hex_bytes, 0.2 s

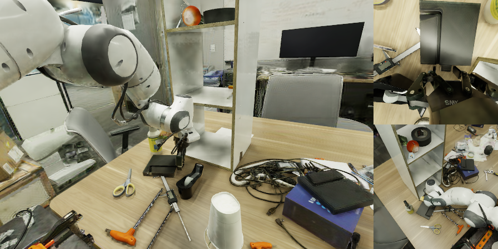R -68 541 733, -13 99 0, 15 2 99, 54. Camera 563, -3 41 91, 100 7 0

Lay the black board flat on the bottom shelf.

7FC8058027F97FC7FD50D
